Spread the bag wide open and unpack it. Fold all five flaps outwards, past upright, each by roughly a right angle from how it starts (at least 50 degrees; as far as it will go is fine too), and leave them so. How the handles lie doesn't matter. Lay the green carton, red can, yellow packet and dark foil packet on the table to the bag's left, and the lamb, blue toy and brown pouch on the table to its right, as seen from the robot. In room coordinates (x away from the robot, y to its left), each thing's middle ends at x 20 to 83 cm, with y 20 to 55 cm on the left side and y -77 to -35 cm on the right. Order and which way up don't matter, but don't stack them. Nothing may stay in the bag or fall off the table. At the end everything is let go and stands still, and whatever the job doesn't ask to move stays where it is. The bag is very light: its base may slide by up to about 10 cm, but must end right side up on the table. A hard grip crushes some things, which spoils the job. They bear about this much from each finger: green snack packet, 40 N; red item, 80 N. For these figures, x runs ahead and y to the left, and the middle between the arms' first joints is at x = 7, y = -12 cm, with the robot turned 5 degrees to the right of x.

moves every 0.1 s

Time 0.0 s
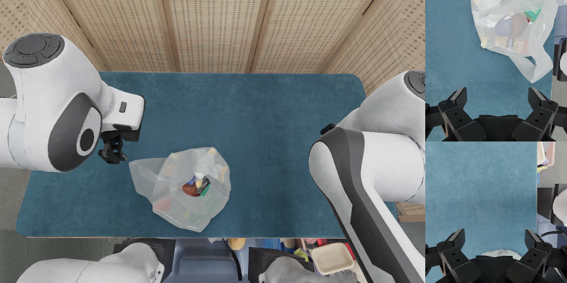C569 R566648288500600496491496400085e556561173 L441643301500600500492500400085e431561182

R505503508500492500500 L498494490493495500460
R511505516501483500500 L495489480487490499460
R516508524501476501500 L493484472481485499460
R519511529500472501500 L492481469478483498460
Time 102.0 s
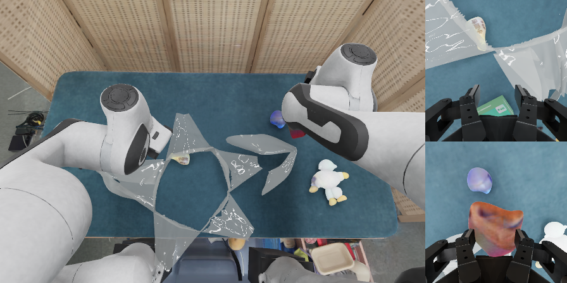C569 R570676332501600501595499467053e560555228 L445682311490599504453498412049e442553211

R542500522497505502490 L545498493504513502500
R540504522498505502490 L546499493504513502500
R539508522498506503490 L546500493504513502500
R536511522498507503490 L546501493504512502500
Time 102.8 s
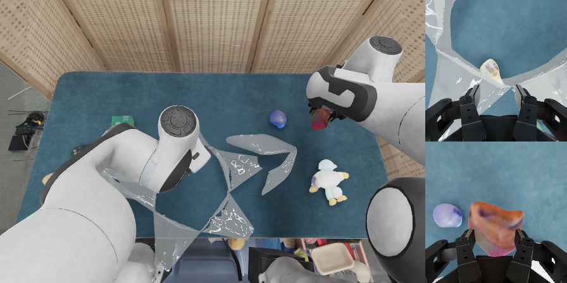C569 R593686343503600499589497454053e564562246 L470686305487599510431498428049e445553211

R513543514500500503490 L515536502
R509545511500499503490 L508536504
R503547509500498503490 L504527506
R500544508501498504490 L503517506
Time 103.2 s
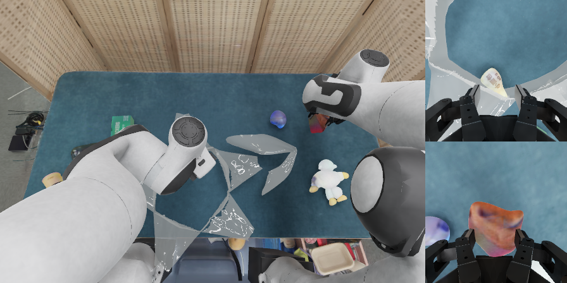C569 R597700345503600497588496453053e565568255 L472695304486599510429497429049e446553220

R497539506501498504490 L503509507
R497532506502498504490 L503503507
R497524505502499504490 L504501508
R497518505502499504490 L504500508
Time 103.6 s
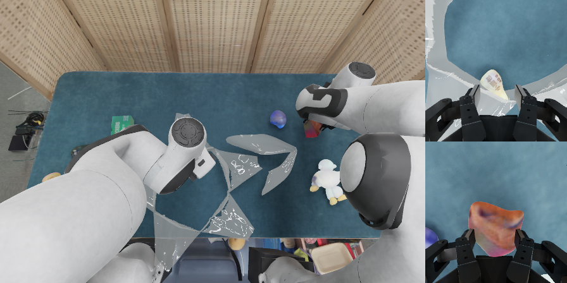C569 R597711345503600497588496453053e566573262 L472696305487599510430498429049e446553223

R497513505502499504490 L503501506
R496510505502499504490 L502501505
R496508505502499504490 L501501503
R496507504501498504490 L501501502
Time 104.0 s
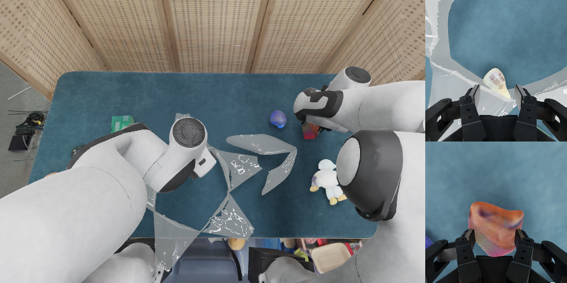C569 R597715345503600498588496453053e566575264 L473696306487598511430499428049e446553224

R496507504501498504490
R497507504501499504490
R497505504502499504490
R497503504502499504490
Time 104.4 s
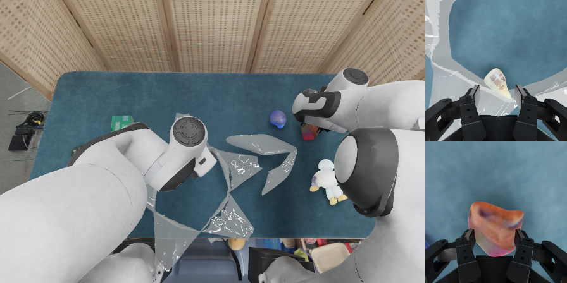C569 R597717346503600497588496453053e566576265 L473696306487599511430499428049e446553225

R497501504502499504490
R496501504502499504490
R496501504502499504490
R496501503502499504490
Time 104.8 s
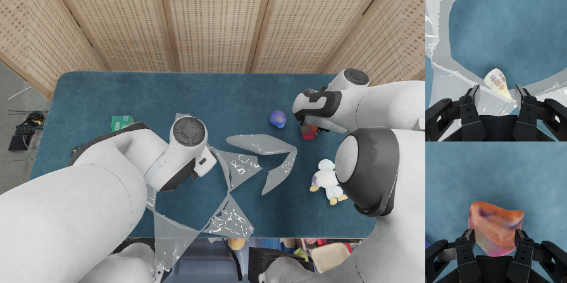C569 R597717346503600498588497453053e567576265 L473696306487599511430499428049e446553225

R497501502501499503490
R498501501
R498500501
R498500501
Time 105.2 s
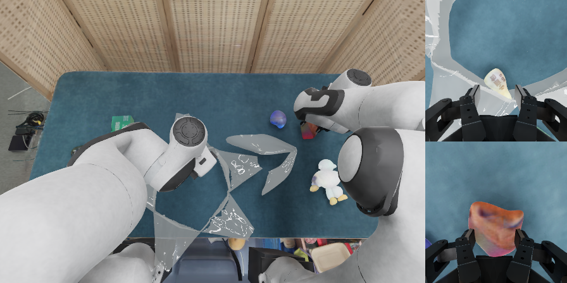C569 R597717347500600499589500454053e568576265 L473696306487599511430499428049e446553225

hold
hold
hold
hold
R500500499499500500532 L499514501506500506506
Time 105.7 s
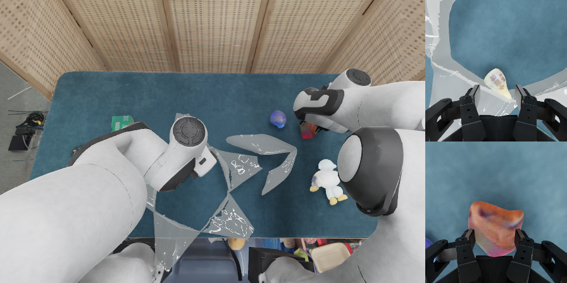C569 R596717347500600499589500454053e568576266 L473696306486598512430499429049e445553225

R500500499499500500532 L499529502511501512506
R500500499499500500532 L500530501511500510506e491506548
R500498499500500500524 L501541504510500508500e479512572
R500496500500500500515 L500548510508499505500e471519588
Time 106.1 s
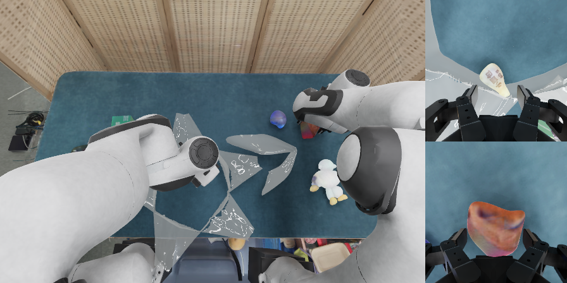C569 R596718347500600499589499454082e568577266 L471702306475594523428498430055e444554233

R500495500500500500506 L499546513506498504500e472522585
R500495500 L497543516502497502500e472524579
R500496499 L497539517
R500481498 L497531515498497499500
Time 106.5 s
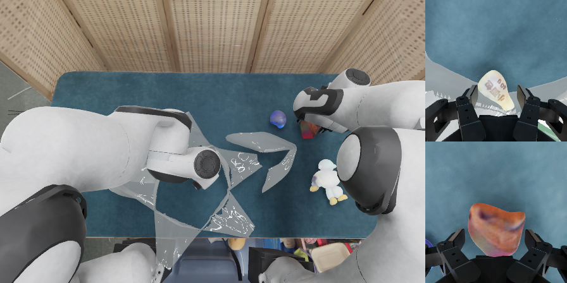C569 R596718347500600499589500454085e568576266 L470712309472592528428500430055e439559250

R500467497 L494524513
R501455497 L494520510
R501455497 L495515507
R501458495 L496511505
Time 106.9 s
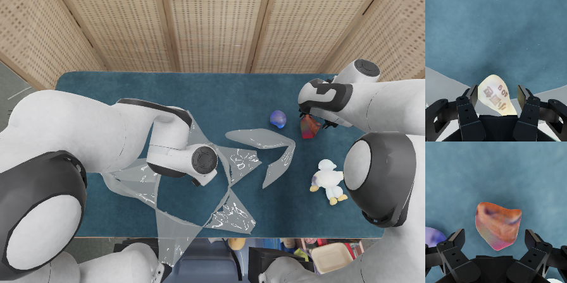C569 R596708348498600499589501454085e567572261 L469716311473592527429500429055e436562257

R501465493 L497508504
R501472492 L497506503
R501478491 L496505503
R501482491 L497505502
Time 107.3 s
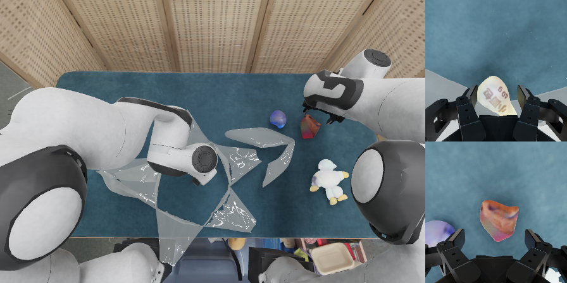C569 R596699349498600500589502455085e567569257 L468717312472592526430499429055e435563259

R502485491 L498504501
R502487491 L500502500
R502488492
R501488492
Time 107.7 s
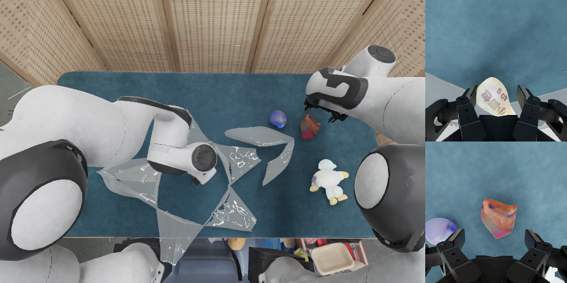C569 R596696349497600499589502455085e567568255 L468718312472593526430499428055e434564260

R501488492
R501490492
R502493492499502498500
R502495492499502498500
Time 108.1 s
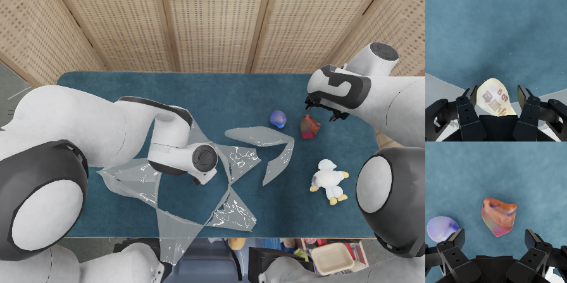C569 R596694349497600499590502455085e566567254 L468718312472593526430499429055e435564260

R502497492499502497500
R502497493499501497500
R501497493499501497500 L499499501
R501498493 L499499500
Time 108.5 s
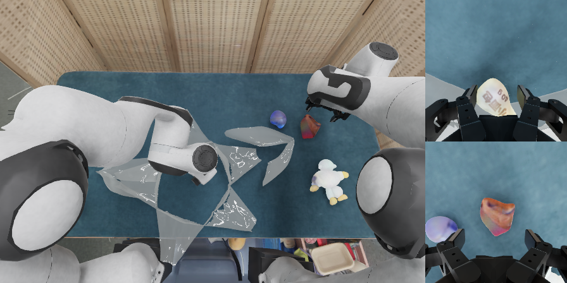C569 R596694348499600499589500455085e566566254 L468718312472593526430499429055e435564260

R500498494 L499499500
R500499496
hold
hold
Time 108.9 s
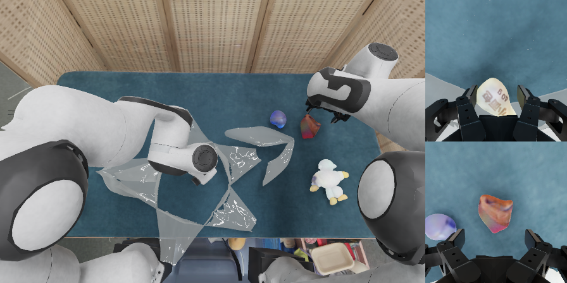C569 R596693346500600498589499454085e566566253 L468718312472592526430499429055e435564260

hold
hold
R500501502
R500501502
R500501502
R501501502
R501501502
R501501502
R501501502
R501501502
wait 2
L499500499500500500460
L500500500500500500460
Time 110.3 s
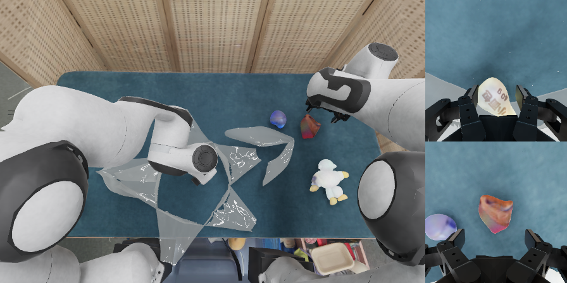C569 R596693346500600499589499455085e566566252 L468718312472592526430499429047e435564260

L500499500500500500460
L500499500500500500460
L500500500500500500468
L500500500500500500472
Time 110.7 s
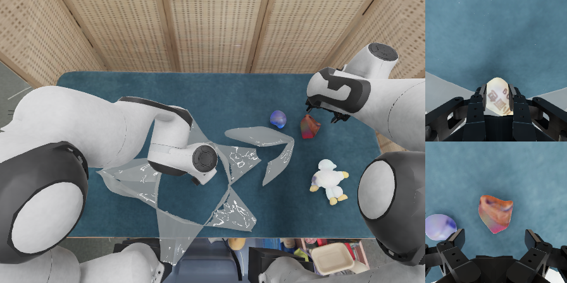C569 R596693346500600499589499455085e566566253 L468718312472592526430499429028e435563260

L500500500500500500472
L500500500500500500472
hold
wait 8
L509499491497500497490
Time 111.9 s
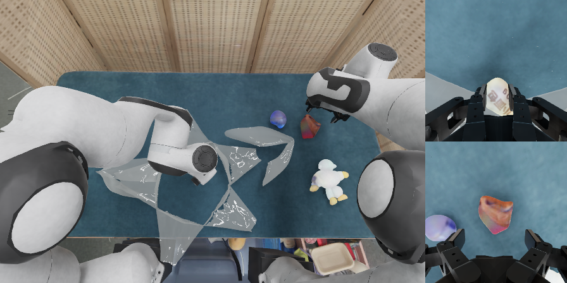C569 R596694347500600499589499455085e566566253 L468718312472592526430499429028e435563260

L518497483494500494490
L525490476492500492490
L528483473491502491490
L523460476493502492490
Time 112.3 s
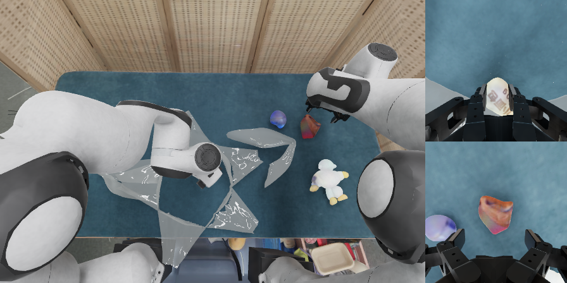C569 R596694347500600499589499455085e566566253 L475716306478596519431498428028e437561255

L516439482495502494490
L505421492498502496490e549471358
L496408499502503499490e542480344
L494422501504504499490e533488366
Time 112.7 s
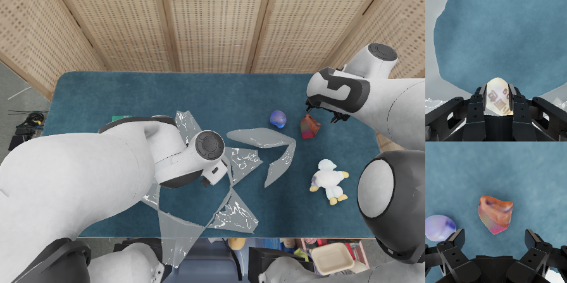C569 R597694347500600499589499454085e566566253 L478704303481597511432495426028e444555236

L485423513506503500490e520494386
L475426525506501500490e509499412
L466447533505500501490
L462471536503498502490
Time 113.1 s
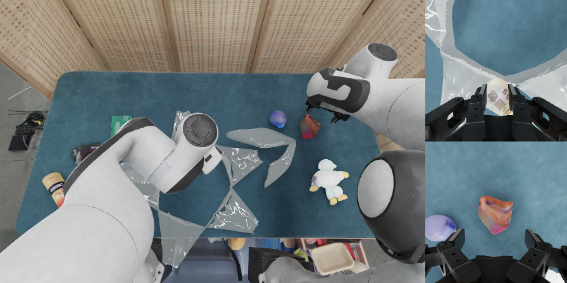C569 R597694347500600499589499454085e566566253 L472684310480596518433500426028e448554212

L464491535500497501490
L466502537498497501490
L468504541498498501490
L470505544498498500490
